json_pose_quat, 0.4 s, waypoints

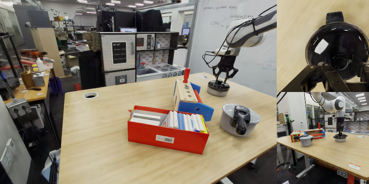R 663 -221 85, 0 0 -100, -83 -56 0, 43. Camera 249 639 392, 77 -46 -45, -51 -86 2
{"arm": {"position": [0.663, -0.221, 0.085], "rotation": [0.001, 0.884, -0.468, -0.001], "gripper": 0.043}}

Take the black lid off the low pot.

{"arm": {"position": [0.664, -0.221, 0.086], "rotation": [0.000, 0.883, -0.468, -0.003], "gripper": 0.000}}
